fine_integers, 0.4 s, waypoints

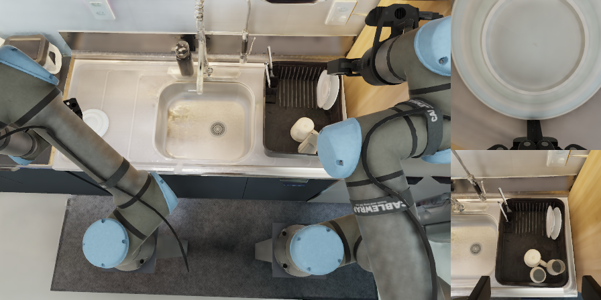R 380 -315 598, 46 1 -89, 0 -100 -1, 88. L 438 616 14, -4 8 -100, -86 -51 0, 0. Camera -13 -42 1204, 31 2 -95, 3 -100 -1
37997,-31452,59782,-30408,95,-7379,8758,43764,61614,1369,-26885,15334,1143,0

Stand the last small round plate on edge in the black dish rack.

37998,-31451,59787,-30408,95,-7380,8760,44050,61042,1356,-26874,15528,1082,31
